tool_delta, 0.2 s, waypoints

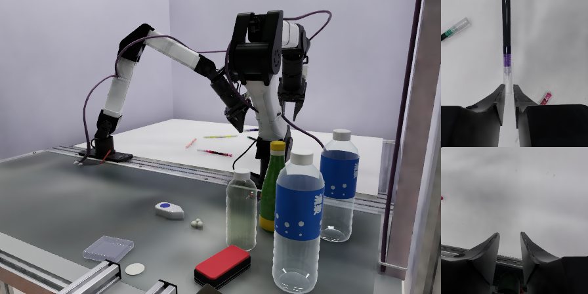R 213 163 997, 12 83 54, 95 5 -29, 31. L 76 234 1156, 61 78 12, 1 14 -99, 14. Camera 325, 0 26 97, 100 0 0

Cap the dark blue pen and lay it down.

R493521497489502508501 L495521498526485449486
